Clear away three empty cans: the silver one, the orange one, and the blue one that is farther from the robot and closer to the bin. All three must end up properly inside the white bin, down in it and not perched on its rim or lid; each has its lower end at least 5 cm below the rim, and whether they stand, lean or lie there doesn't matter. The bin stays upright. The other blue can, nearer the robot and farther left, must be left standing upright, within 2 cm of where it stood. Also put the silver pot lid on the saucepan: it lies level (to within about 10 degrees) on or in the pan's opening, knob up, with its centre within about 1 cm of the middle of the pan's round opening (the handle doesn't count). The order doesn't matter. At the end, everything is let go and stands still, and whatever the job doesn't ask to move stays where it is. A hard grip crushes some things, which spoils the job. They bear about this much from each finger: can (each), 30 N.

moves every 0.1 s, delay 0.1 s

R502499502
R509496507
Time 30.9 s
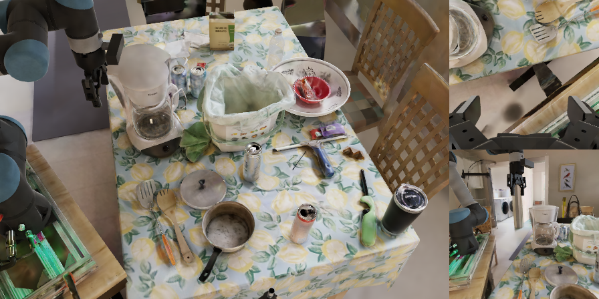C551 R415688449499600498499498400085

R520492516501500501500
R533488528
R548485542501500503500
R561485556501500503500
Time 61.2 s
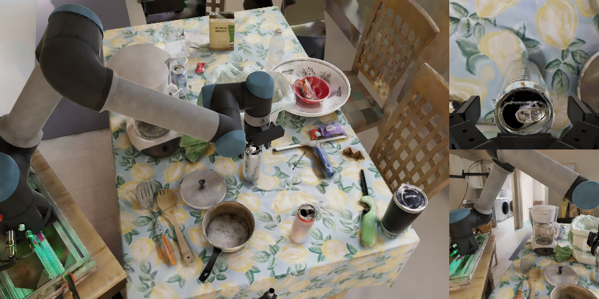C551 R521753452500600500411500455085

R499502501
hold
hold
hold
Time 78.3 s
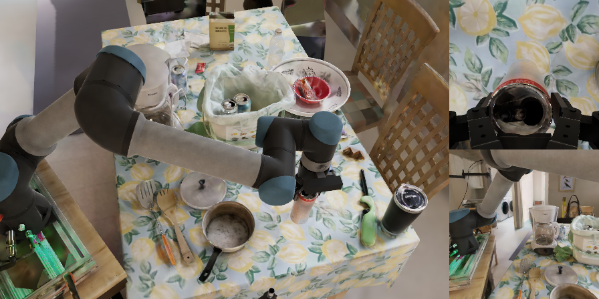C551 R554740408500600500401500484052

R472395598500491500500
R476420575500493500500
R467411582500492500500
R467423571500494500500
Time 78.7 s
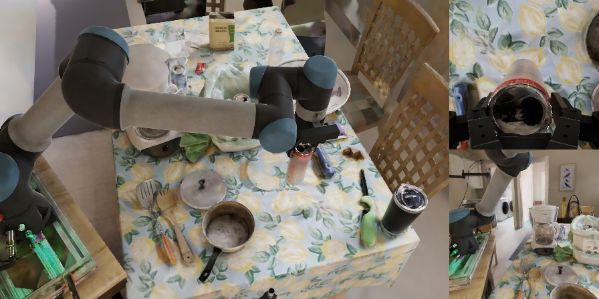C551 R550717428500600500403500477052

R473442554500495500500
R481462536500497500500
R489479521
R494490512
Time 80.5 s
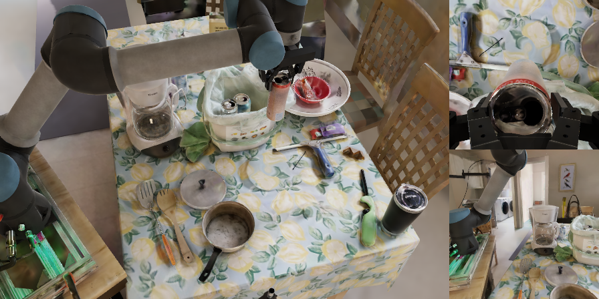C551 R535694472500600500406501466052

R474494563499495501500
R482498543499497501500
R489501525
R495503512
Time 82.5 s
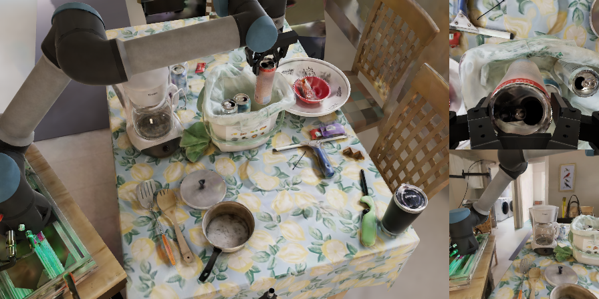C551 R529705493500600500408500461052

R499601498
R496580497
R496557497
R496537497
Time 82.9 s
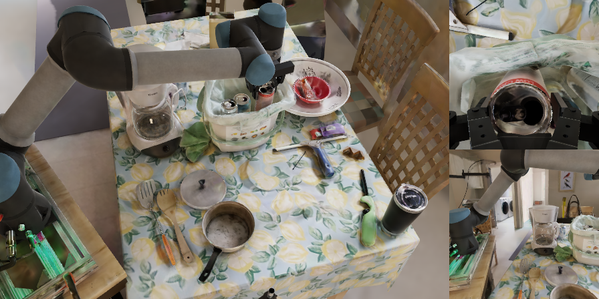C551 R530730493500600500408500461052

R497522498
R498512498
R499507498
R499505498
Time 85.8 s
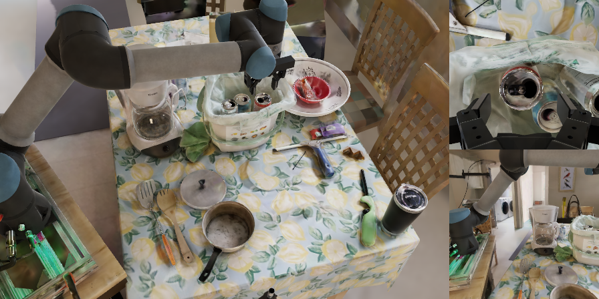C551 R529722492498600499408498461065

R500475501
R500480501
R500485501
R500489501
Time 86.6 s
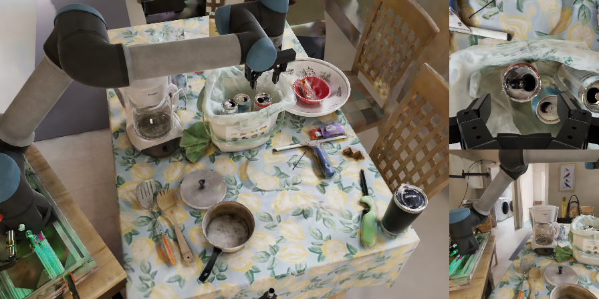C551 R529716492499600499408499461065

R500496500
hold
hold
hold
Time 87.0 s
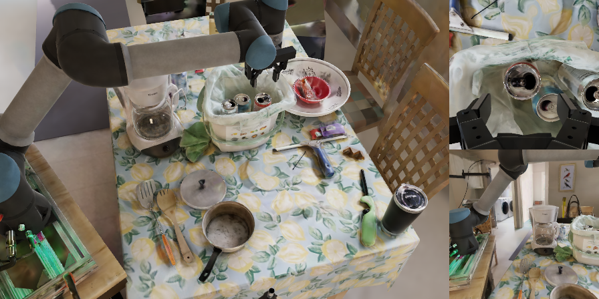C551 R529714492500600500408499461065

R500502500
R500502500
R500502500
R500502500
R500502500
R500502500
R500502500
R499503498
R498506492
R495510482
R491514469
R486518456
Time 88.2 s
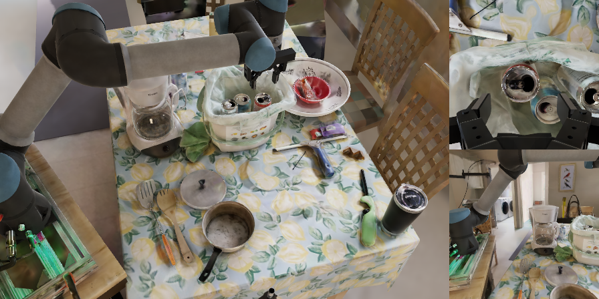C551 R528716491499600499408499461065

R479522445
R470527435
R461531428
R451534423
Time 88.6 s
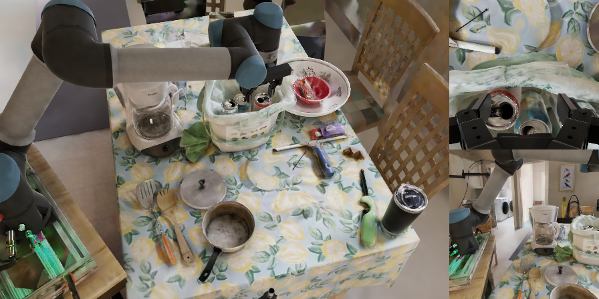C551 R524721479499600499408499461065

R442537421
R433539421
R427540424
R422539429
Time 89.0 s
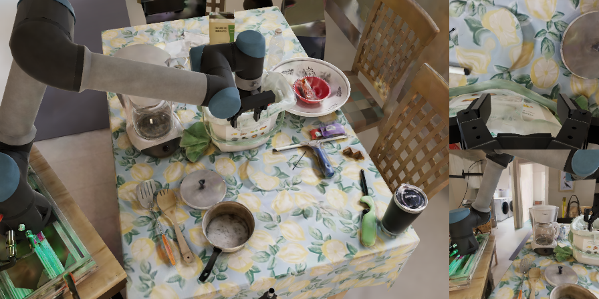C551 R511730461499600499408499461065

R421537436
R424534445
R430530454
R441524463
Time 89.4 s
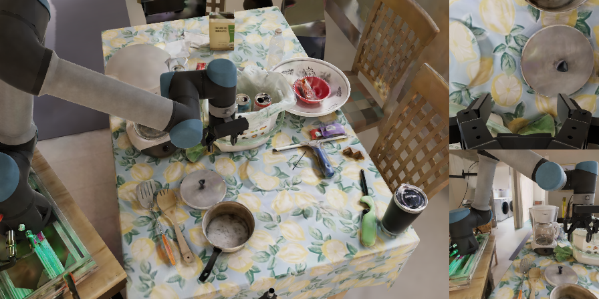C551 R493739445499600500408499461065

R455518473
R471511483
R483506490
R491503494
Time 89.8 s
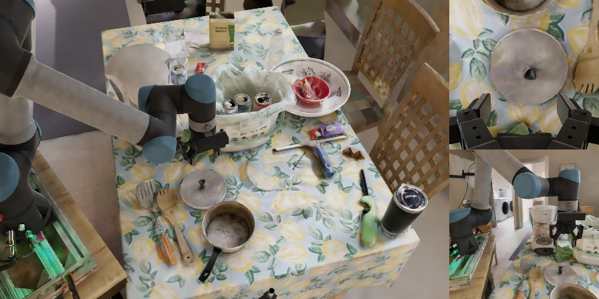C551 R481744438499600500408499461065

R495501497
R498500498
R499499498
hold
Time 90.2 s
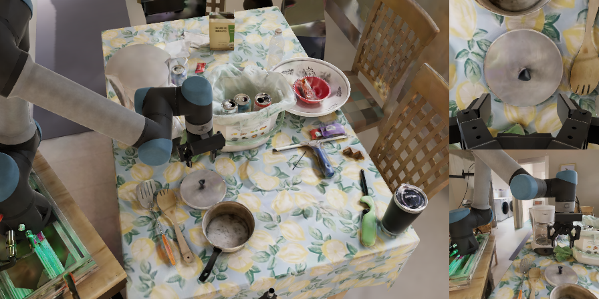C551 R480745437499600500408499461065

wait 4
R502510501
R504534501
R505566501
R503594501
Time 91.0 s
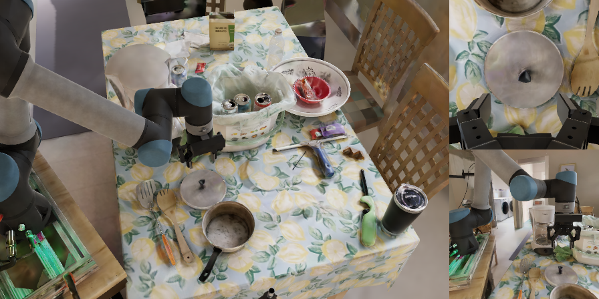C551 R480747437500600500408500461065

R498606501
R495595501
R494569501
R494544501
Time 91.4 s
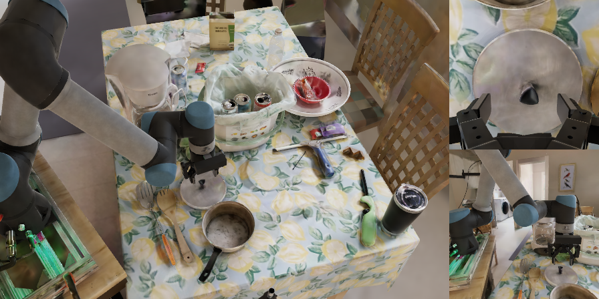C551 R481769437500600500408500461065

R495525501
R496513501
R497507501
R498502501
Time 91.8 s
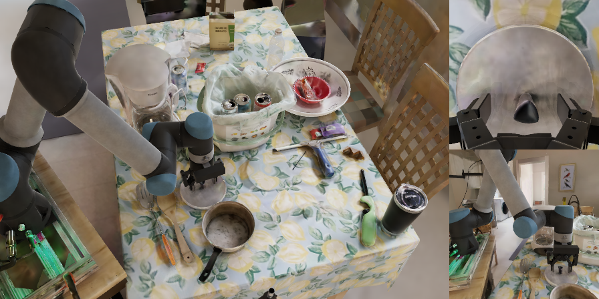C551 R480777437500600500408500461065

hold
R500496501
R501496501
R501496500
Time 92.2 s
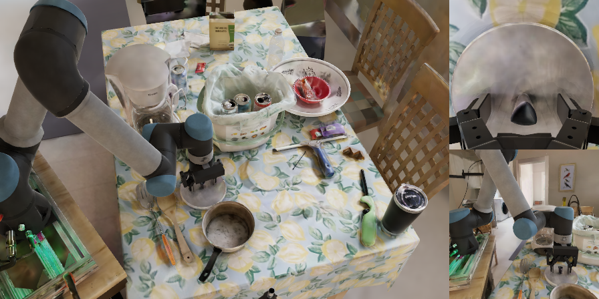C551 R479778437499600499408499461065

R502496500
R503496500
R503497500
R502498500
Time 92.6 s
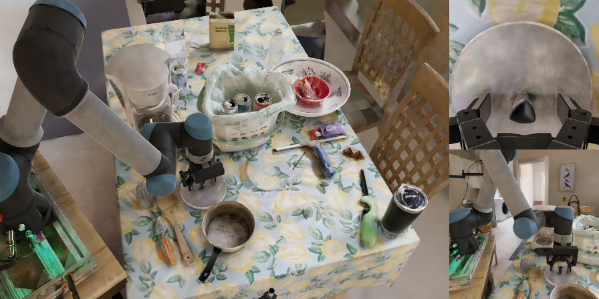C551 R479778437499600499408499461065

R502499500
hold
hold
R500500500501500499460
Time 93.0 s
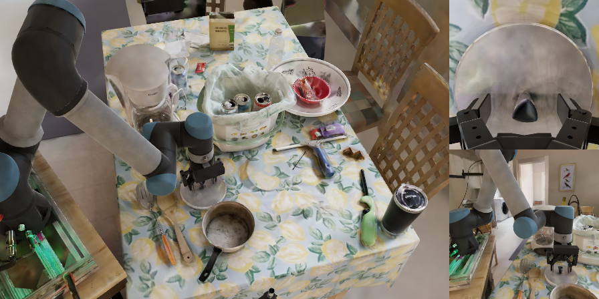C551 R480777437499600500408499461065

R500500500501500500460
R499500500500500500460
R499500499
R498500499500500500460
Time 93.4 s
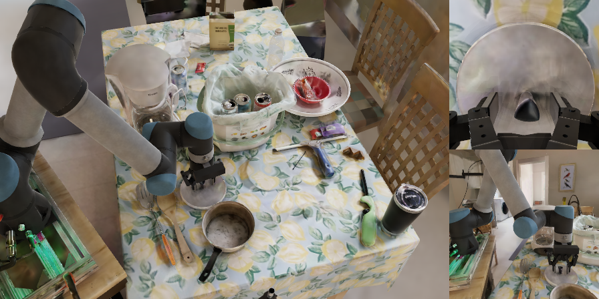C551 R480777437500600500408500461044

R498499499500500500464
R499493499500500500475
R499487499500500500475
R500482500500500500482
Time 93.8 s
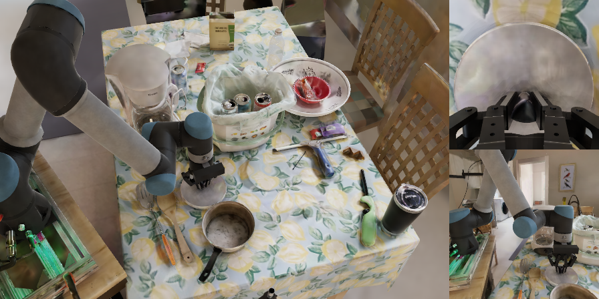C551 R480776437500600500408500461018

R500479500500500500482
R500477500500500500482
R501477500
R501476500
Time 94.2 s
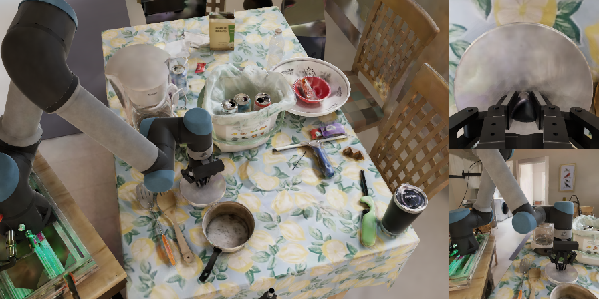C551 R479772437500600500408500461018

R502475500
R502475500
R502474500
R502474500
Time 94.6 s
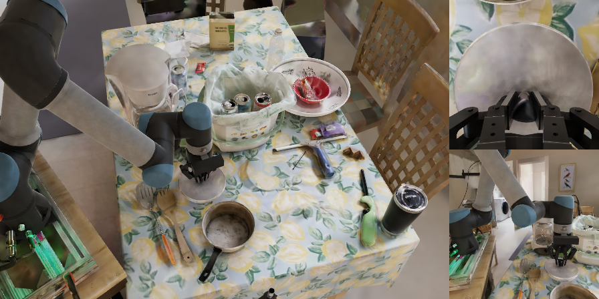C551 R479766437500600500408500461018

R502475500
R502481500
R503487500
R503492500
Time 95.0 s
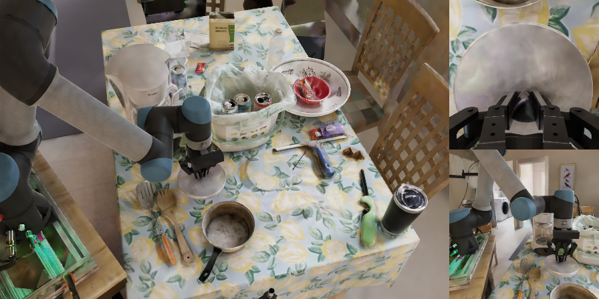C551 R479761437500600500408500461018

R503495500
R503497500
R502498500
R502499500
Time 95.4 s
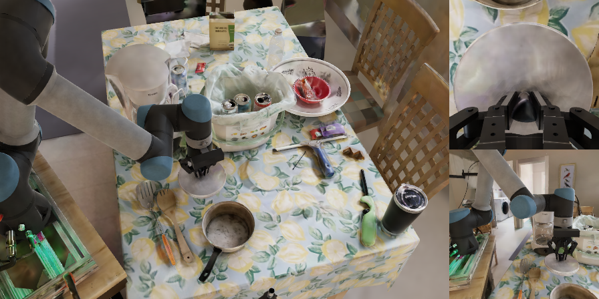C551 R479760437500600500408500461018

hold
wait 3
R515501479
R546501428
R571502374
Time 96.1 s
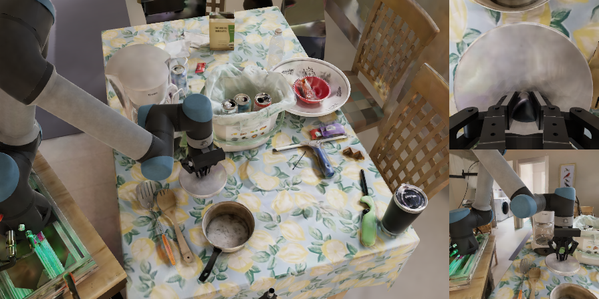C551 R481759436500600500408500461018

R564503383
R547503408
R535504417
R521504444
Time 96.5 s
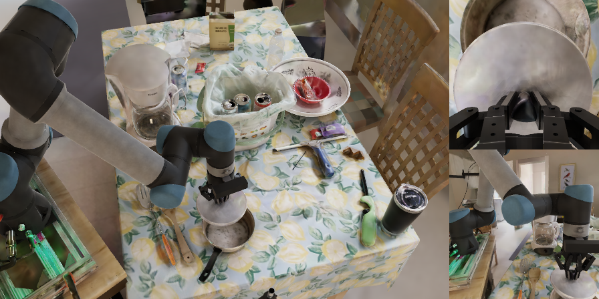C551 R496759410501600500408501461018

R512504464
R504503484
R500503498
R497503506
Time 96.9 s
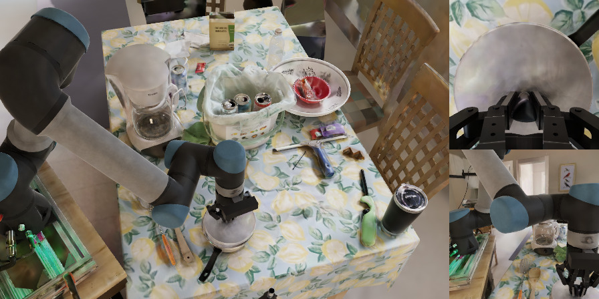C551 R501759397500600500408500461018

R496502509
R496502510
R497501509
R497501507
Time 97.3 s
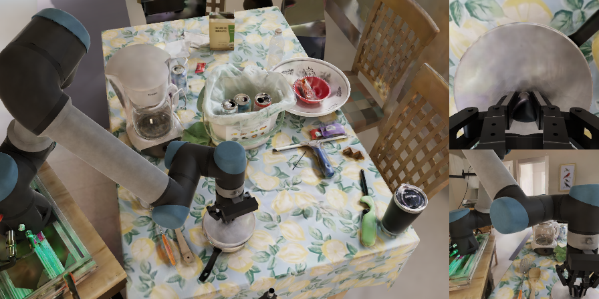C551 R501760397500600500408500461018

R499500504
hold
hold
R501498498
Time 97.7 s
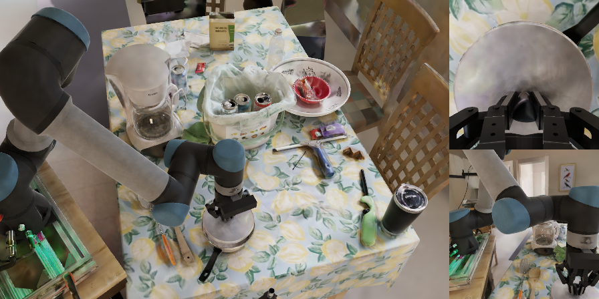C551 R500760399500600500408500461018

R501498498
R501498498
R501498498
R501499498
R501499498
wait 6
R500503500
R499505500
R499507500
R499509500
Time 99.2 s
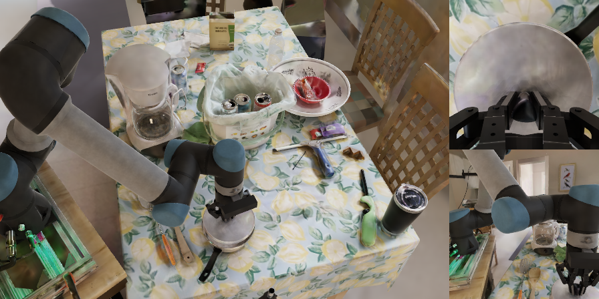C551 R501760399500600500408500461018

R498511501
R498511501
R497511501
R497511501
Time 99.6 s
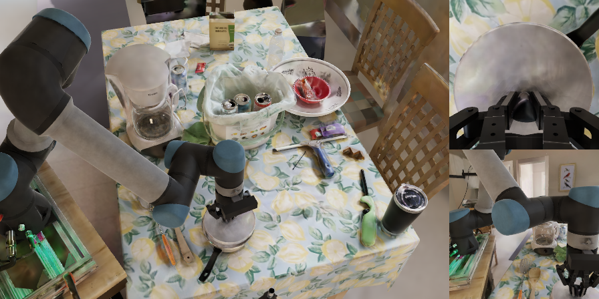C551 R501761398501600500408501461018

R497511501
R497511501
R497510501
R497510501
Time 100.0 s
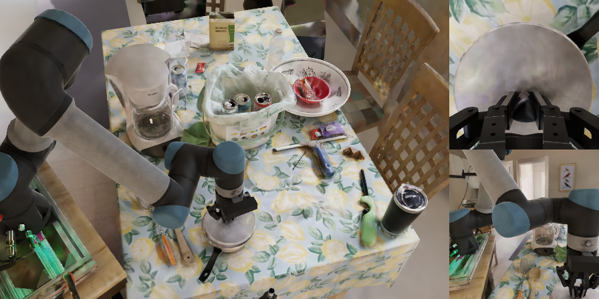C551 R501762398501600500408501461018

R497510501
R497510501
R497510501
R497510501
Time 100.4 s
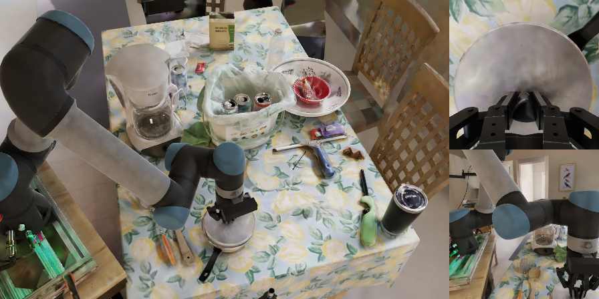C551 R501763398501600500408501461018

R497509501
R496509501
R496510501
R496510501
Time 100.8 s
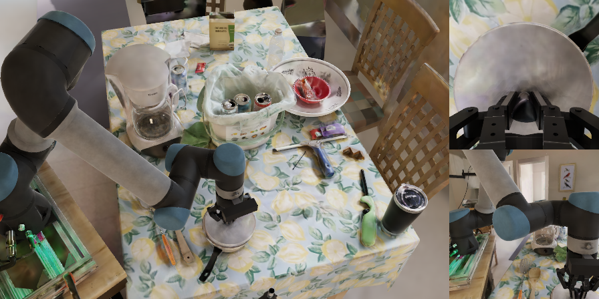C551 R501764398501600500408501461018

R495510501
R495509501
R495509502
R495508502
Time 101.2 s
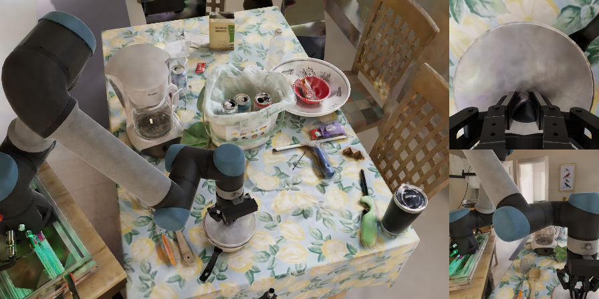C551 R502764398502600500408501461018

R495508501
R495508501
R495508501
R495508501
R495507502
R495507502
R495507501
R495507501
R495507501
R495507501
R495507501
R495506501
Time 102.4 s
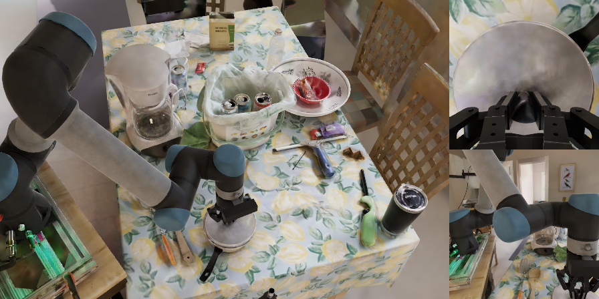C551 R501765398501600500408501461018

R496506501
R496506501
R496505501
R496505501
R496505501
R496505501
R497505501
R497505501
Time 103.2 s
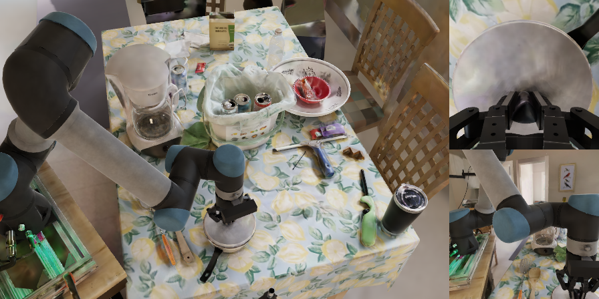C551 R501765398501600500408501461018

R498504501
R498502501
hold
hold
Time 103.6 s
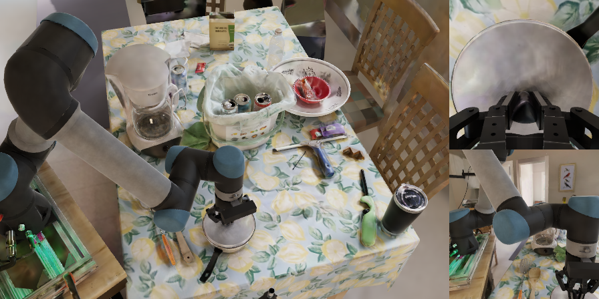C551 R500766399500600500408500461018

hold
R501499500500500500540
R501499500500500500540
R501498500500500500540
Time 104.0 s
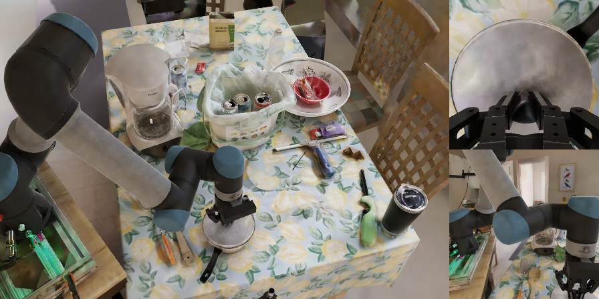C551 R500766399500600500408500461018

R501498500500500500540
R501492500500500500540
R502486500500500500540
R502480500500500499528
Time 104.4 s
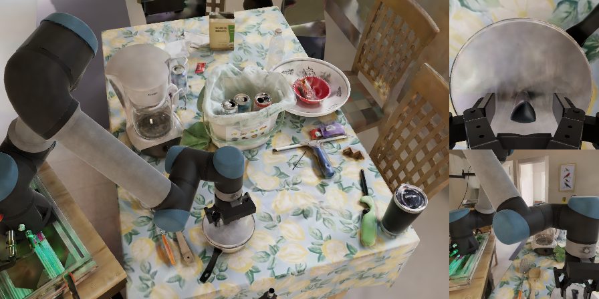C551 R500766399499600500408499461057

R502478500500500499527
R502475500500500499519
R502474500500500499506
R503473500
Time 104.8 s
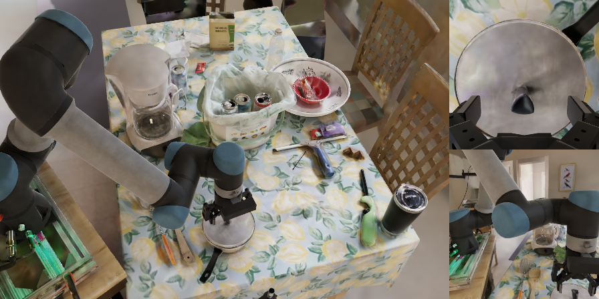C551 R500762399499600500408499461085

R503472499
R503471499
R503471499
R503471500
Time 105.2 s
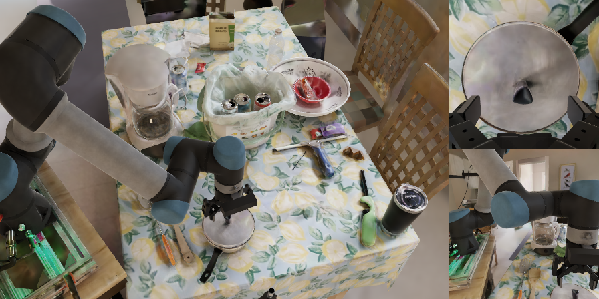C551 R500757399499600500408499461085

R502472500
R502478500
R502483500
R502489500
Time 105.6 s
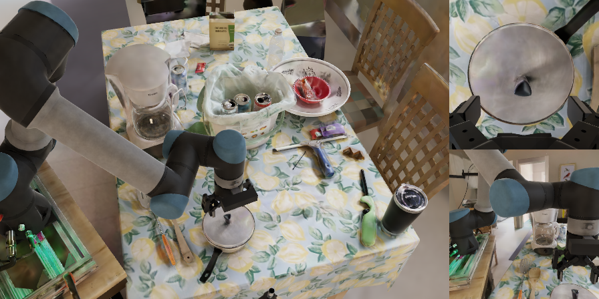C551 R500751399499600500408499461085

R503492499
R503494499
R503495499
R502496500
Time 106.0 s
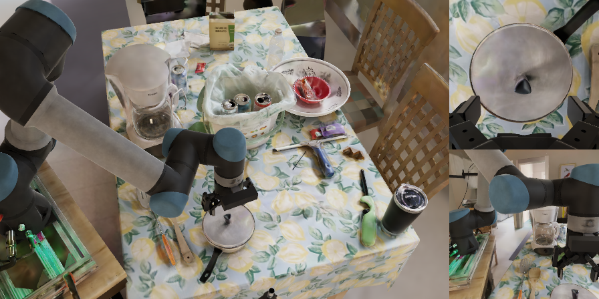C551 R500750399499600500408499461085

R502497500
hold
hold
hold
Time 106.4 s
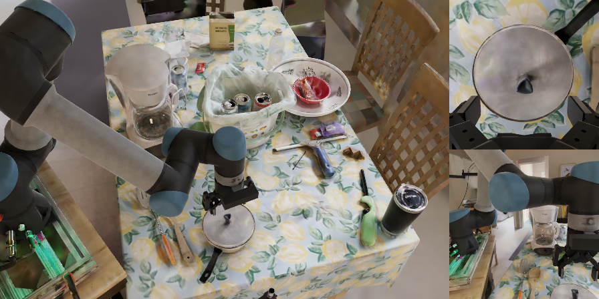C551 R500749399500600500408500461085

hold
hold
hold
hold
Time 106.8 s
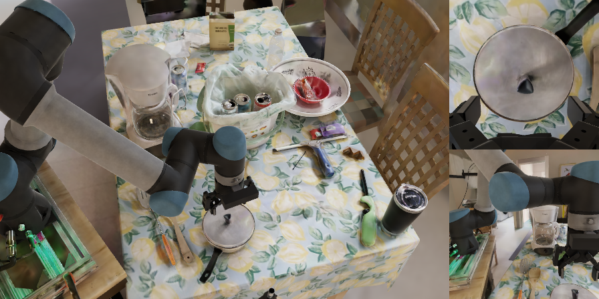C551 R500748399500600500408500461085

hold
hold
hold
hold
